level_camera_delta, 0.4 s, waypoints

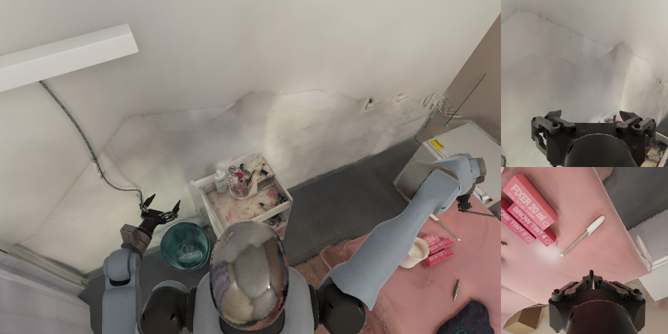R 795 1029 474, 49 86 -9, 18 0 98, 6. L -336 971 513, 26 27 93, 96 -3 -26, 103. Camera 1398, -2 83 55, 100 2 0

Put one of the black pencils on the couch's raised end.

R511554490500500500494
